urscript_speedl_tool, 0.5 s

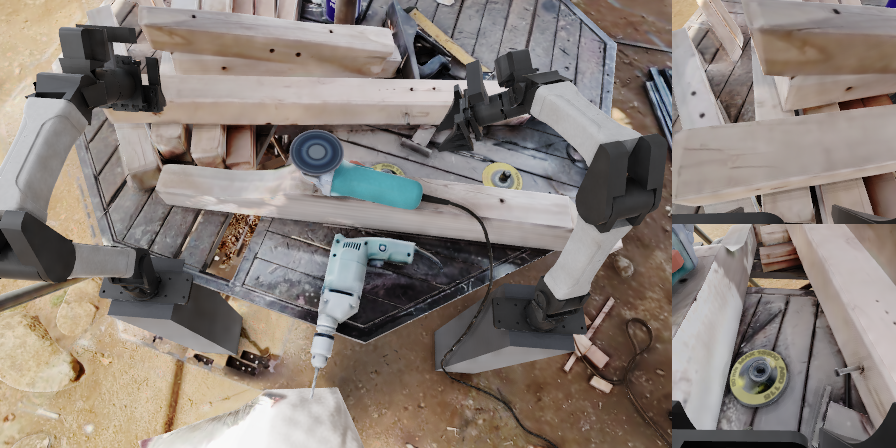R 257 777 563, -84 54 5, 12 9 99, 58. L -394 687 584, 4 67 74, 100 1 -6, 74. Camera 901, 1 91 41, 100 -1 0

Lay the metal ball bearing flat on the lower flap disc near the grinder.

speedl(in_tool([0.010, 0.004, -0.005, -0.01, 0.01, -0.02]), a=5) # right
rq_move(55) # right
speedl(in_tool([0.000, 0.000, 0.000, 0.00, 0.00, 0.00]), a=5) # left
rq_move(0) # left
